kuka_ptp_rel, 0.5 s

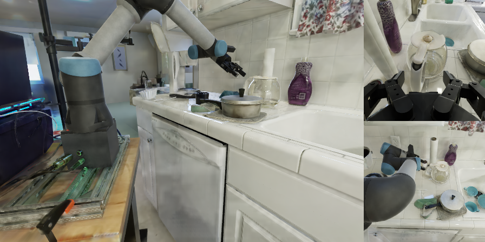R joints -153 -48 79 -129 -144 78, 689 284 155, 45 -67 -58, -82 -57 1, 71. Camera 232 -642 184, 14 95 -28, 99 -15 -2

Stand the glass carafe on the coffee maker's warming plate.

PTP_REL {A1 -0.76, A2 6.47, A3 -12.51, A4 18.90, A5 -2.49, A6 15.87}
GRIP(62.1)
